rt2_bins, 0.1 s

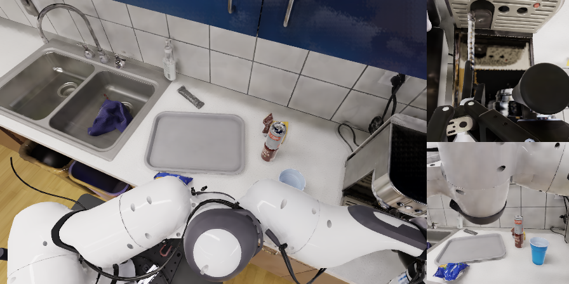R 435 -699 313, 80 15 -58, -18 98 0, 87. Camera 86 -300 1003, 49 21 -84, 39 -92 0

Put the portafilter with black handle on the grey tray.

0 128 128 128 128 128 128 12
